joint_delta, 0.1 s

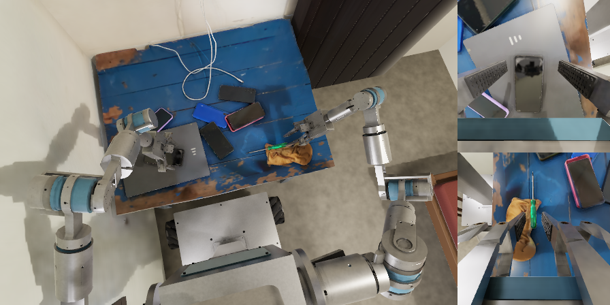R joints 138 -50 -109 -71 74 107 -77, 447 -336 94, 1 47 -88, 100 -1 1, 32. L joints -31 109 89 -72 151 52 111, 482 137 78, -7 -22 -97, -95 31 0, 92. Camera 178 -27 1209, 24 -5 -97, -22 -98 0

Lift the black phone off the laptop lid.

R500500500500500500500502
